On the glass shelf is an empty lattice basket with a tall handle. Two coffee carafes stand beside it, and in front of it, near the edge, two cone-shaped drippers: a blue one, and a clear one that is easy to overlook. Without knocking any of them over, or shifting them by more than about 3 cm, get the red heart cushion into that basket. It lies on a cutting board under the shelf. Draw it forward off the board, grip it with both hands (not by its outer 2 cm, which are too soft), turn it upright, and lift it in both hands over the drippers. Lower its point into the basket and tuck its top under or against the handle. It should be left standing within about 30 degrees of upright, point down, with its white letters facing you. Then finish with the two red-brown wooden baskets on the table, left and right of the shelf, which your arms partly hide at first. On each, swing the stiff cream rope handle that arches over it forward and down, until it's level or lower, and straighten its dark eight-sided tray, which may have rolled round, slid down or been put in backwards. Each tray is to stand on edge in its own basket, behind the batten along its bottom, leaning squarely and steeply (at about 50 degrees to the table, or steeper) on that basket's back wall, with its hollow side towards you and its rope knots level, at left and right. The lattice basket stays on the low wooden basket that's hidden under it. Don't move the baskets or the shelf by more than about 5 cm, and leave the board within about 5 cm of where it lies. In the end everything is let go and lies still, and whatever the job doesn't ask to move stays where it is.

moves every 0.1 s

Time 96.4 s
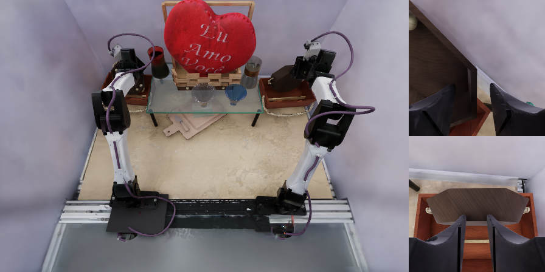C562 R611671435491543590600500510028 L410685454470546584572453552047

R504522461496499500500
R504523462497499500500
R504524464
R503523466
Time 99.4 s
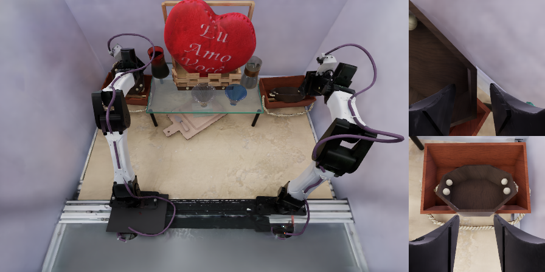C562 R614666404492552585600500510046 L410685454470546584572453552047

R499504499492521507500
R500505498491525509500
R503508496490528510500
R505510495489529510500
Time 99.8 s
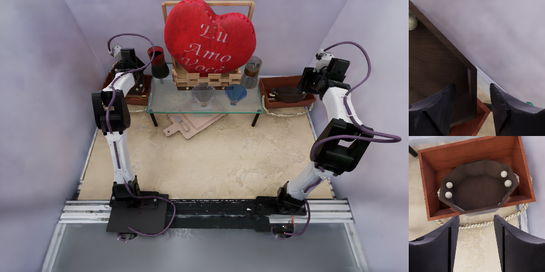C562 R612665404506557582599505489046 L410685454470546584572453552047

R505512495489530511500
R504517495489530512500
R504524495488531512500
R504527494488531513500
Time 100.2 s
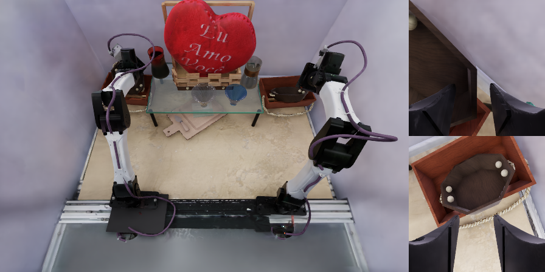C562 R612664404519564575593512465046 L410685454470546584572453552047

R504526494488531513500
R504524494489531512500
R504523494490532512500
R504524493490532512500
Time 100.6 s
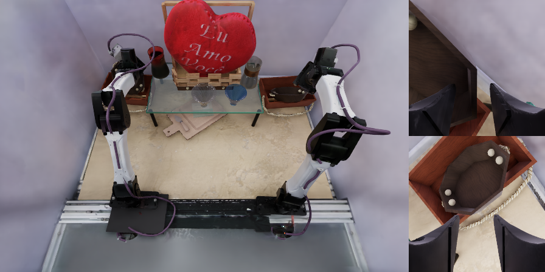C562 R612667404530571564580518442046 L410685454470546584572453552047

R503526492490532512500
R503526492490532512500
R503526491490531512500
R502526491491531511500
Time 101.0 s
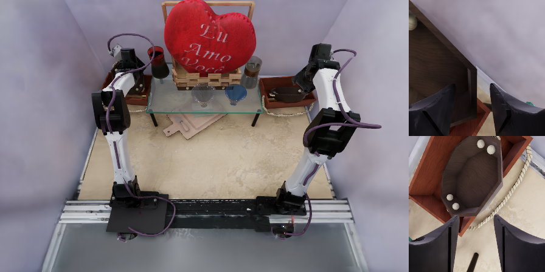C562 R611670405536578552560523423046 L410685454470546584572453552047

R501526490491531511500
R501527489491532511500
R501527490491532511500
R501527489491532511500
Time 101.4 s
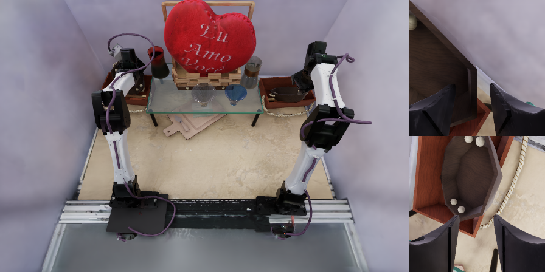C562 R610672406538583540536526410046 L410685454470546584572453552047

R505534490491527509500
R508538491491522507500
R509539491491518505500
R512535493493513503500
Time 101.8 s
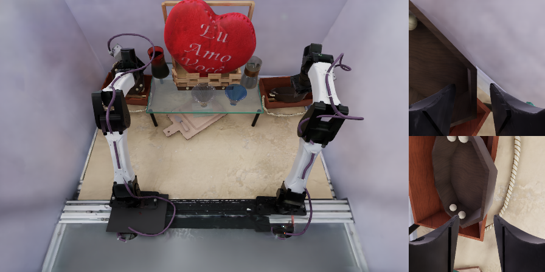C562 R610678406537588531519525405046 L410685454470546584572453552047

R514529494494510501500
R514525494495507499500
R514525495495506499500
R515528495495505499500
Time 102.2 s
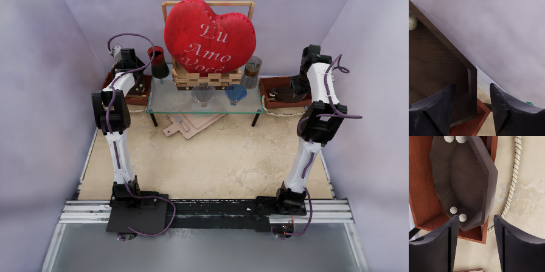C562 R610680406537588529515525404046 L410685454470546584572453552047

R516531495494505499500
R516533494494505499500
R515531494494505499500
R513528493494504499500
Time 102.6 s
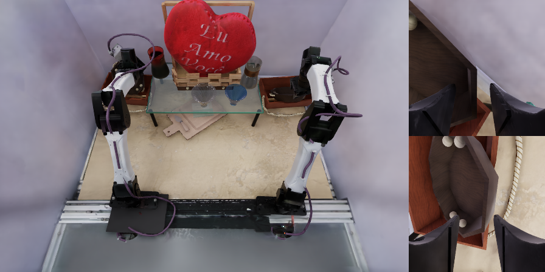C562 R611683407537588529514526404046 L410685454470546584572453552047

R512525492494504499500
R511524492494504499500
R511524491494504499500
R511523491494504499500
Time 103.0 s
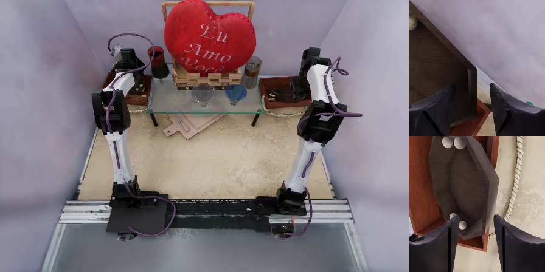C562 R612684407538588528514525404046 L410685454470546584572453552047

R510521491494504499500
R508514494496503499500
R504506497
hold
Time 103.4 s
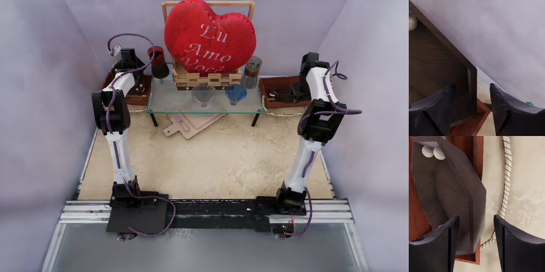C562 R614690405539589523511520403046 L410685454470546584572453552047

R499496501
R499496501
R498496501
R498496501
R499496500
R499497500
R500496500
R499497500
R500497500
R500497500500500500460 L500501500500500500460
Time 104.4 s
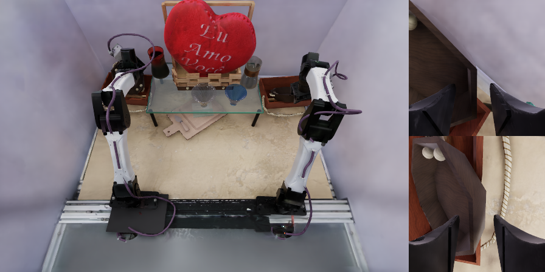C562 R615690405539589523511520403040 L410685454470546584572453552040

R500497500500500500460 L500501500500500500460
R499497500500500500467 L500500500500500500466
R500496503502500500494 L500501499500500499491
R500496503502499500495 L502501500500501499492
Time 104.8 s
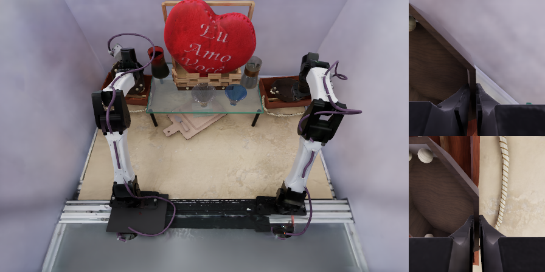C562 R614690404539589521510519402006 L409684454469546584572454552009

R500496503502499500495 L502502500500501499492
R500496503502499500495 L502502500
R500480499 L497488494500497491492
R501464494 L492474488501495484492
R500459497501492498495 L489466486501492476492
R499459501500484496495 L488462486501490471492
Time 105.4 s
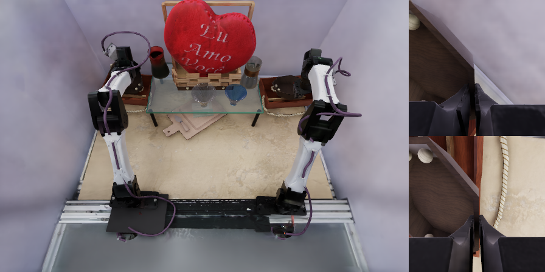C562 R615684405540589524513520403006 L405681452468549581564447556006

R498470503498478494495 L491465490502490468494
R497480502495474493495 L497468493503490468495
R496486504494471493495 L499474496502490469495
R496488506495470492495 L498477498502489470495
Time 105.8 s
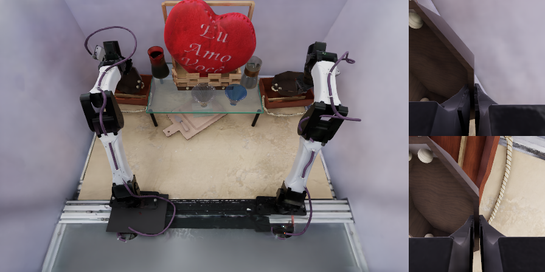C562 R616677405541586530535515408006 L402676449475557578539432562006

R495488509496469492495 L493486504502487472495
R494491511496469492495 L487498511503485473495
R493488515498469491495 L485505509501488481495
R493485518500468491495 L489506506501492488495
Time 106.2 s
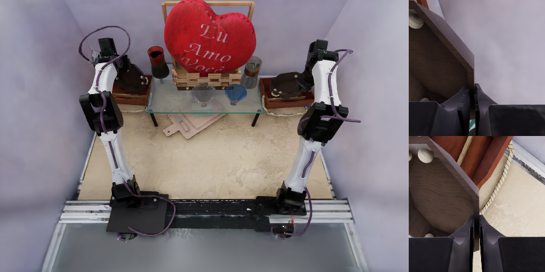C562 R616676405539586533556506417006 L401675451480562576517426565006

R492484521501468491495 L494497503501496494495
R491484521502467491495 L498494504502498498495
R491482522503468490495 L499494504
R490483522503467490495 L500493504
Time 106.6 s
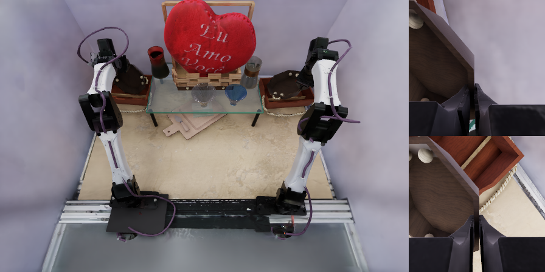C562 R616673408536584540577498436006 L399676451480563575511426566006

R490482520503467490495 L499493504
R489480520503467490495 L499493504
R489479519504468489495 L499494503
R489477519505468489495 L499495502
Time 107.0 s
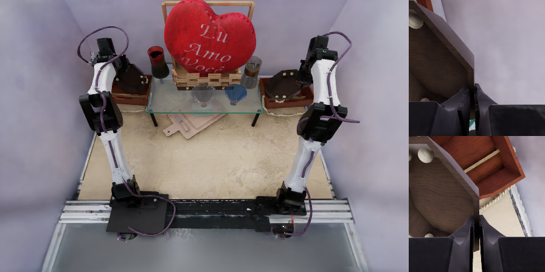C562 R616672412531582548592488462006 L399676451480563575510425565006

R488475520506467489495 L499496502
R488473519506467489495 L499496502
R488471519507467489495 L499496502
R488471519507467489495 L499496501
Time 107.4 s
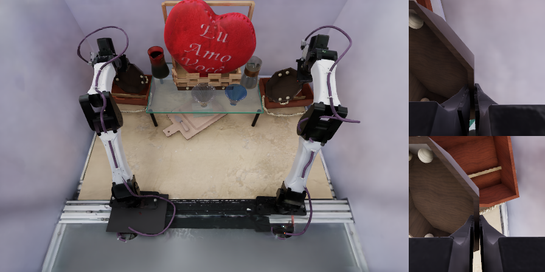C562 R615670415525580554597480485006 L399675451480563575510425565006

R488471519508467488495 L500496501
R488471519509467488495 L500497501
R488471519510468488495 L500497501
R488470519510468488495 L500497501
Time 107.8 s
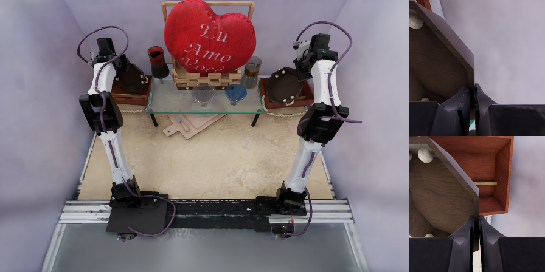C562 R614667418517577561594468514006 L399675451480562575510425565006

R489470520511468488495 L500498501
R490472520511468488495
R490473520511468488495
R490473520512468488495
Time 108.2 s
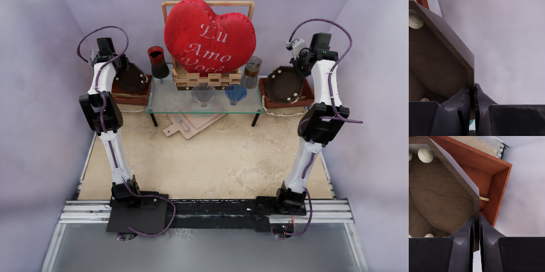C562 R611665423506574567583459537006 L399675452480562576510424564006

R491475519512468487495
R494476518512468486495
R496478518513469485495
R499481518513470485495
